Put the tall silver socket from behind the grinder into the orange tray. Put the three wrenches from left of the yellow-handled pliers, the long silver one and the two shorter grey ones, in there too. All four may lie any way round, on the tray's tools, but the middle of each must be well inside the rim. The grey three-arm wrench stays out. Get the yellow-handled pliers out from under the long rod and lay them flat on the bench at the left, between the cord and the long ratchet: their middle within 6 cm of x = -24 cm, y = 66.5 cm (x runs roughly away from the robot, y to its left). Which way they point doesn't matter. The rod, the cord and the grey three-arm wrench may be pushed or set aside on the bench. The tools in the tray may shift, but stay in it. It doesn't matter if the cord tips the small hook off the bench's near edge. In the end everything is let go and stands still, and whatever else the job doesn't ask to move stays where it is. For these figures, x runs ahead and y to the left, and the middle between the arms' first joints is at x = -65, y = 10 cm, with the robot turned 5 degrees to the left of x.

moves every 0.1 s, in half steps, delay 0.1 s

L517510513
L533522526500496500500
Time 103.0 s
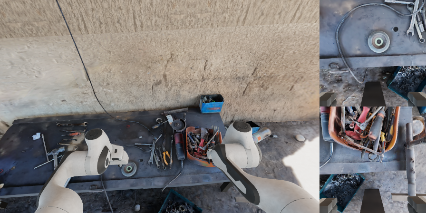C547 R582707347501600498600499505079e588620233 L431709341501600496600499502078e435619230

L554536543500494498491
L571548554498492498491
L577556560496490498500
L579558564496490498496
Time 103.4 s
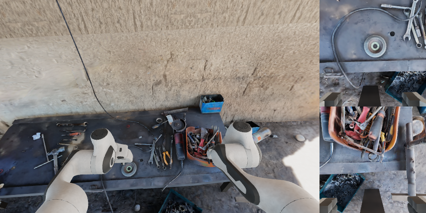C547 R582707347501600498600499505079e588620233 L437712345501600499600499503067e435618235

L579558566496490496495
L579558566496490496500
L560544551496492496505
L560544549496490496494
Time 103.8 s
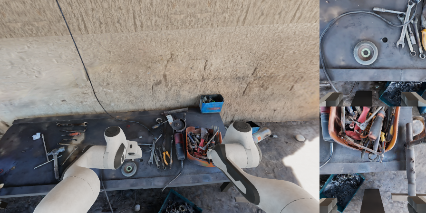C547 R582707347501600498600499505079e588620233 L447719354501600499600499507063e435614248

L562544551496490496494
L571548558498488496500
L558540545496492498500
L562544547496492498495
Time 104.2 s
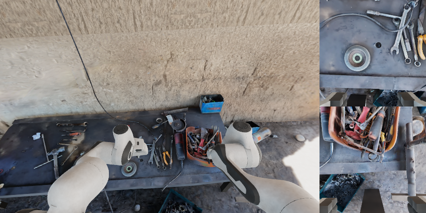C547 R582707347501600498600499505079e588620233 L455724360502600500599498510055e437613259

L566546551496490496495
L573550558498490496500
L560544547498492496500
L562548549498492498495
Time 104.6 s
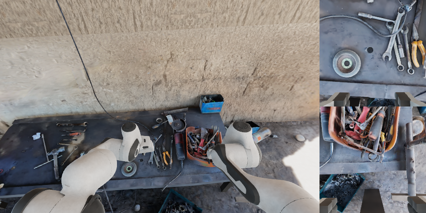C547 R582707347501600498600499505079e588620233 L463729367503600500599497513049e439614270

L562550551498490498495
L569552558498490498500
L556544547498492500505
L558546549498494500496
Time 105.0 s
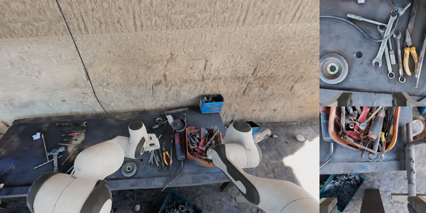C547 R582707347501600498600499505079e588620233 L472735373505600500598495517043e440616281

L557550553500492502500
L565554557500492502500
L554546547500494502500
L556552547500494502500
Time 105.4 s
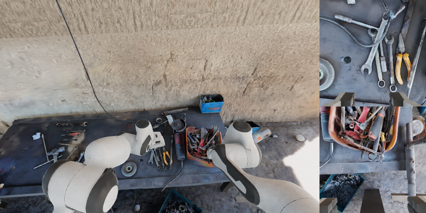C547 R582707347501600498600499505079e588620233 L480740379506600500598494521037e443619291

L556558551500494502500
L561564555502492502500
L550554545500494502500
L550560547500494502500
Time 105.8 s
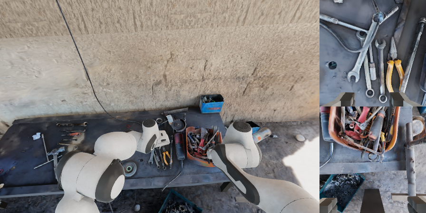C547 R582707347501600498600499505079e588620233 L488746385506600501597494523037e445624300

L548566548502492502500
L550570551502492502500
L540562542502494502500
L536558540
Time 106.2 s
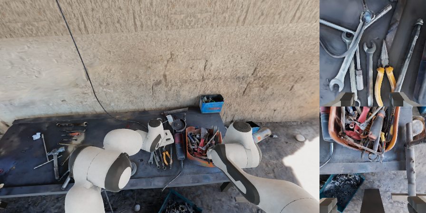C547 R582707347501600498600499505079e588620233 L495753390507600501596493526037e449630308

L530552538502494502500
L526546533502494502500
L525540529502496502500
L521536525
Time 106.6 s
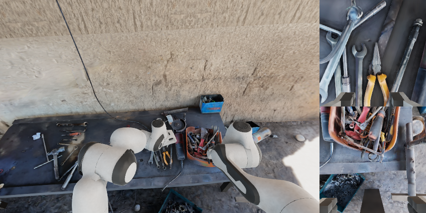C547 R582707347501600498600499505079e588620233 L500759394508600501596492528037e451635314

L517532523502496504500
L513528521504496504500
L513528519504496504500
L511526517
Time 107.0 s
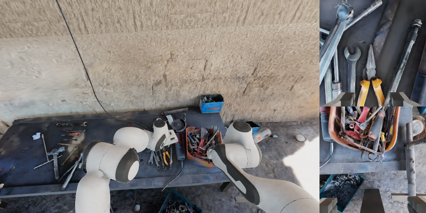C547 R582707347501600498600499505079e588620233 L502762396508600501595492529037e453638317

L511528517
L509524514
L505520512
L503516510
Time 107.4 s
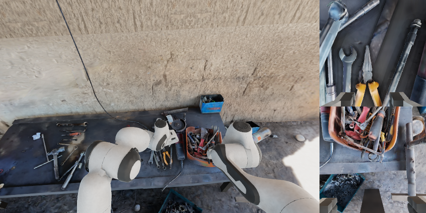C547 R582707347501600498600499505079e588620233 L504764397508600501595492530037e454640318

L502514510
L502512508
L500512508
L502512506
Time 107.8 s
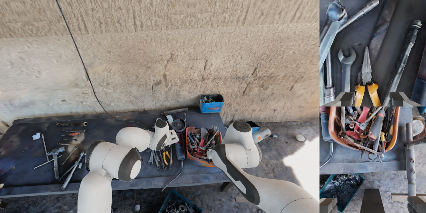C547 R582707347501600498600499505079e588620233 L504765398508600502595492530037e454641319

L502510504
L502506502
hold
hold
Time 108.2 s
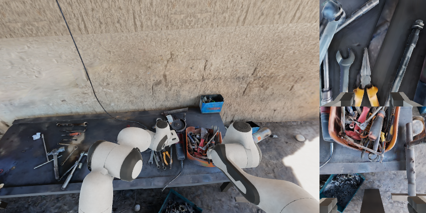C547 R582707347501600498600499505079e588620233 L504766399507600502595493530037e455642319

L498496500
L498496498
L498496498
L498496498
L498496498
L498496498
L498496498
L498496498
L498496498
L498496498
L498496498
L498496498
L498498498
hold
L498500496
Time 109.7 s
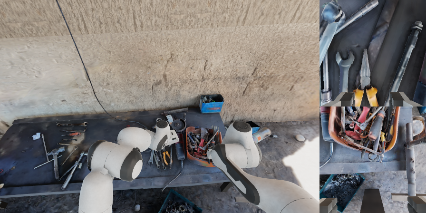C547 R582707347501600498600499505079e588620233 L504766399507600503595493530037e455642320

L498500496
L492522502
L490538507
L488546509
L492556510
L498556510
L501552512
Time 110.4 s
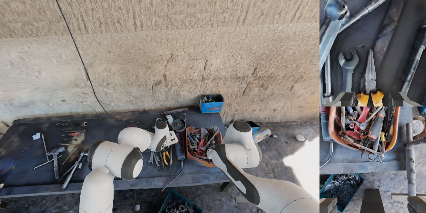C547 R582707347501600498600499505079e588620233 L502770399506600502595494531037e455643321

L503546512
L505540512
L505534514
L507530514
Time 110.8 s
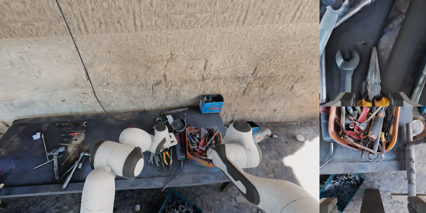C547 R582707347501600498600499505079e588620233 L501774398506600502595494531037e456646322

L507528516
L507528516
L507528516
L507528516
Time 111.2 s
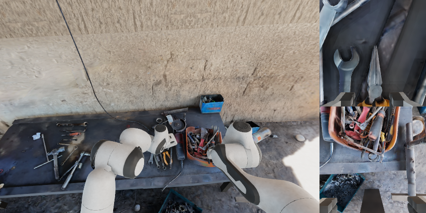C547 R582707347501600498600499505079e588620233 L501776398506600501595494531037e456647323

L507528514
L507526516
L507524516
L507520516
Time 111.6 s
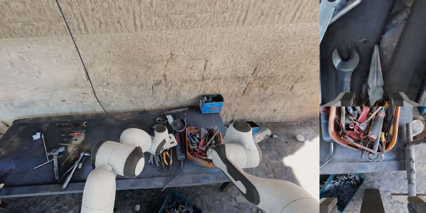C547 R582707347501600498600499505079e588620233 L501777398506600501595494531037e456647324

L507520516
L507518516
L507518514
L505514510
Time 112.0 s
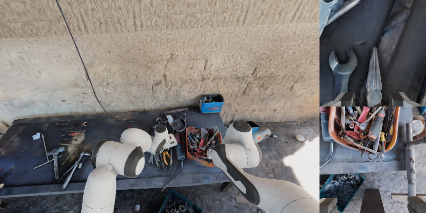C547 R582707347501600498600499505079e588620233 L501778399506600502595493531037e456648324

L504508506
L500500500
hold
hold
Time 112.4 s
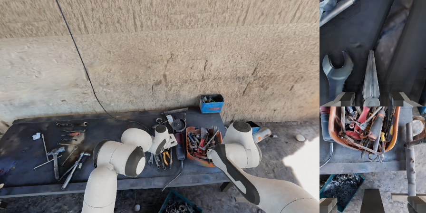C547 R582707347501600498600499505079e588620233 L502779400507600502595493531037e457650325

hold
L500500498500500500462
L500500498500500500462
L500500498500500500479
L500498498500500500483
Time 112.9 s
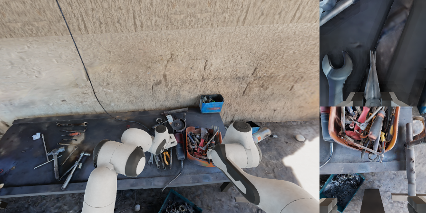C547 R582707347501600498600499505079e588620233 L502779400507600502595493531017e457650325

L500498498500500500483
L500498498500500500483
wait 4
L500482498508500502490
L500466498514500505490
L500450494530498509490
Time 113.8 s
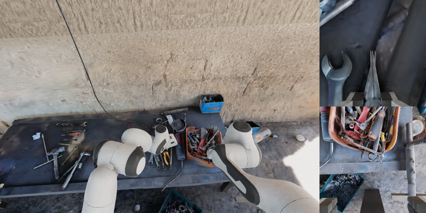C547 R582707347501600498600499505079e588620233 L502779400506600504595493530017e458649325

L497434490541496514490
L495424484547494516490
L495418480549494514490
L482426503538494510490
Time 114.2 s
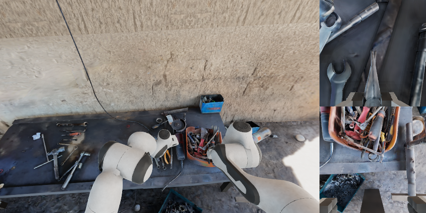C547 R582707347501600498600499505079e588620233 L503774402499597525596494527017e465646319

L467440524524494505490
L449454550510492500490
L435464567504492498490
L447470557502494498490
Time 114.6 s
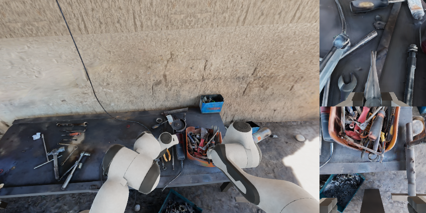C547 R582707347501600498600499505079e588620233 L500767405495593538596494527017e471643312

L438450543496500498490
L429430526490504498490
L420422508486506497490
L412414496486504497490
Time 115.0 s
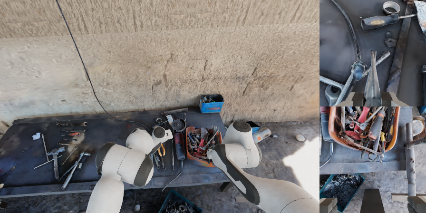C547 R582707347501600498600499505079e588620233 L490763413495593537597495525017e464642315

L411418482486504495490
L433438469488502495490
L434458457486502495490
L430474450486502495490
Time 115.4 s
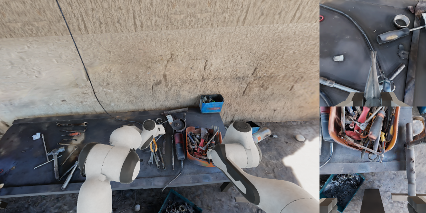C547 R582707347501600498600499505079e588620233 L477753415496594534597496522017e452635314

L418482448484504495490
L430484456488502495490
L426484456488502495490
L424484454488502495490
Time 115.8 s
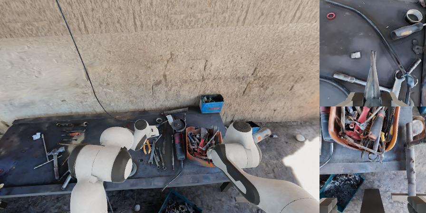C547 R582707347501600498600499505079e588620233 L466753411497596529598497519017e446632312

L418484452488502495490
L432484457488502495490
L428482454488502495490
L428482454488502495490
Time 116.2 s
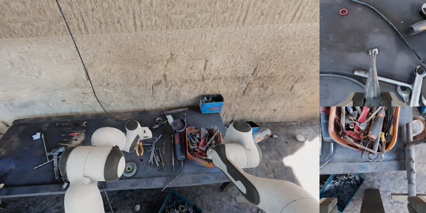C547 R582707347501600498600499505079e588620233 L454754407498597525599497516017e440631311

L420484450488502495490
L434484457490502496490
L432484455490502496490
L428484454488502495490
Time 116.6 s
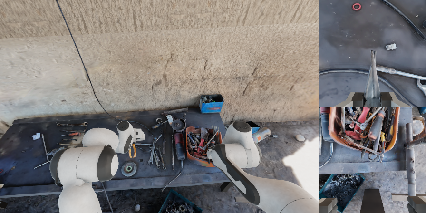C547 R582707347501600498600499505079e588620233 L442755404499598521599498514017e435629309

L422484452488504495490
L436484457490502496490
L434484457490502496490
L432484455490502496490
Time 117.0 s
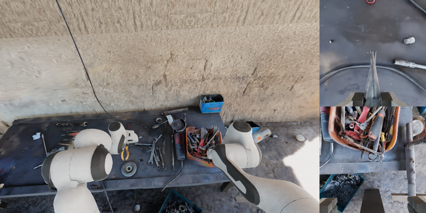C547 R582707347501600498600499505079e588620233 L430756400500598517599498511017e430628308

L424484454488504495490
L438484459490502496490
L436484459490502496490
L436484459490502494490
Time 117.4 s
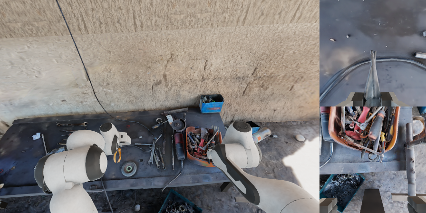C547 R582707347501600498600499505079e588620233 L418756396500599513600499508017e426628307

L428484454488504493490
L442484461490502494490
L438484463492502496490
L436484463492502494490
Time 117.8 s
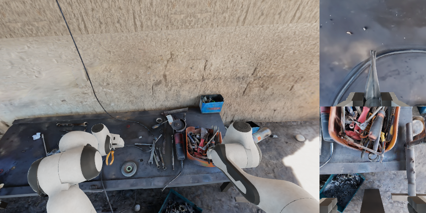C547 R582707347501600498600499505079e588620233 L406757392501600509600499505017e422627305

L428484462490504494490
L440484467490502494490
L435492471492502496490
L433502475492502496490
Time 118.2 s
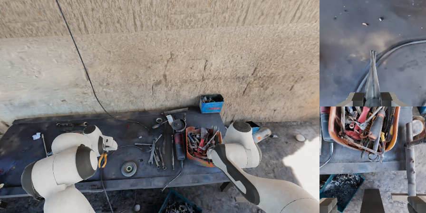C547 R582707347501600498600499505079e588620233 L396758387501600505600499502017e418627304

L425512474490502496490
L439512483492502494490
L442532489494500494490
L446552493496498494490
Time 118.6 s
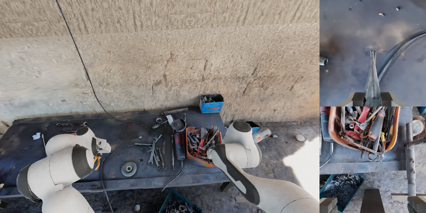C547 R582707347501600498600499505079e588620233 L385759383501600502600499500017e414628304

L446564495496498496490
L454558500
L460556504
L466548506
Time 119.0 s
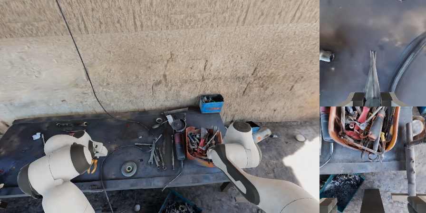C547 R582707347501600498600499505079e588620233 L378768381502600500600498500017e410633308

L470540506
L474532505
L480526505
L484522505
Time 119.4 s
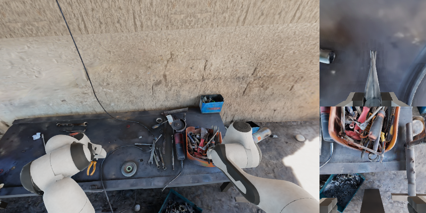C547 R582707347501600498600499505079e588620233 L375774381502600499600498500017e407637312

L488518505
L490518505
L492518506
L492518506
